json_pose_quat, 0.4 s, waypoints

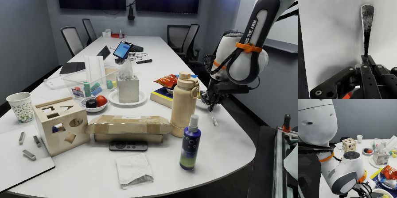R 359 -213 50, 12 -13 -98, 74 67 0, 6. Camera 189 568 450, 50 -75 -44, -82 -57 3
{"arm": {"position": [0.359, -0.213, 0.050], "rotation": [0.080, 0.403, 0.911, -0.036], "gripper": 0.006}}

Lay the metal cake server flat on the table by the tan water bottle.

{"arm": {"position": [0.351, -0.200, 0.085], "rotation": [0.079, 0.404, 0.911, -0.033], "gripper": 0.000}}
